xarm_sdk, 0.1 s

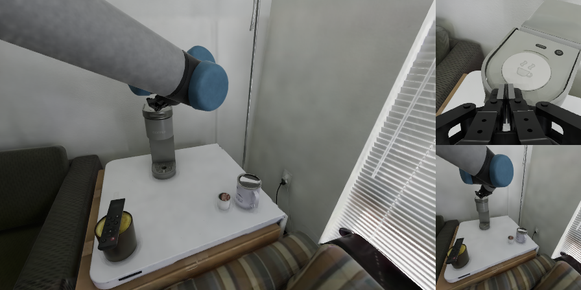R 767 179 329, 19 81 -56, 97 -23 0, 1. Camera 337 -334 521, 76 46 -46, 54 -84 4
arm.set_servo_cartesian([766.8, 179.2, 329.1, 179.5, -55.9, 77.3])
arm.set_gripper_position(11)

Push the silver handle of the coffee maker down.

arm.set_servo_cartesian([766.0, 178.6, 325.0, 180.0, -55.9, 77.0])
arm.set_gripper_position(0)
